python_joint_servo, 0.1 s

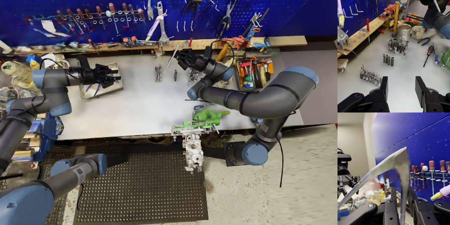R joints -53 -120 -108 60 122 11, 539 -107 400, 35 92 18, 93 -34 -10, 17. L joints -86 -80 -124 -41 32 55, 463 197 355, 29 -83 -47, -93 -36 7, 38. Camera 68 -29 995, 26 -4 -96, -8 -100 2
right.servo_j([-0.928, -2.093, -1.877, 1.040, 2.122, 0.194])
right.gripper.move(0.017)
left.servo_j([-1.493, -1.399, -2.158, -0.707, 0.551, 0.969])
left.gripper.move(0.038)

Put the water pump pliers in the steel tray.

right.servo_j([-0.899, -2.224, -1.692, 1.093, 2.361, 0.285])
right.gripper.move(0.000)
left.servo_j([-1.590, -1.473, -2.159, -0.479, 0.471, 0.864])
